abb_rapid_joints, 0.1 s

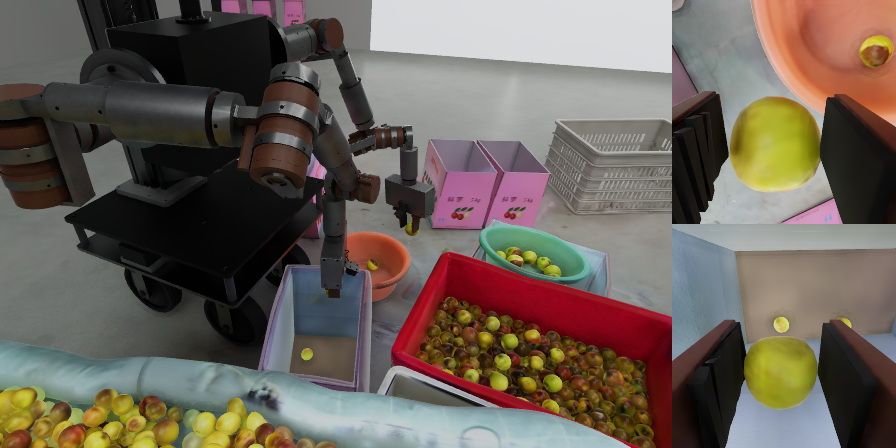R joints -2 96 129 77 -78 39 70, 434 -78 283, 1 1 -100, 34 -94 0, 32. L joints -103 -73 139 -117 -17 109 45, 506 294 250, 10 2 -99, -93 36 -9, 37. Torso joints 12. Base. Camera 742 -724 952, -35 75 -56, 90 43 0
T_ROB_R: MoveAbsJ [-1.8,95.6,129.4,76.7,-77.6,38.7,70.3], vmax, fine, tool0;
T_ROB_R: g_MoveTo 31.9;
T_ROB_L: MoveAbsJ [-103.4,-73.2,138.6,-116.9,-17.1,109.0,44.7], vmax, fine, tool0;
T_ROB_L: g_MoveTo 36.7;
Set_torso [11.5];
Set_base [0.0,0.0,0.0];

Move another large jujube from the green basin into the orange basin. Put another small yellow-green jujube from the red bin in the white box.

T_ROB_R: MoveAbsJ [-2.6,96.3,128.3,76.8,-78.3,37.6,71.4], vmax, fine, tool0;
T_ROB_R: g_MoveTo 25.8;
T_ROB_L: MoveAbsJ [-102.2,-73.2,140.5,-117.3,-15.1,109.0,44.8], vmax, fine, tool0;
T_ROB_L: g_MoveTo 30.6;
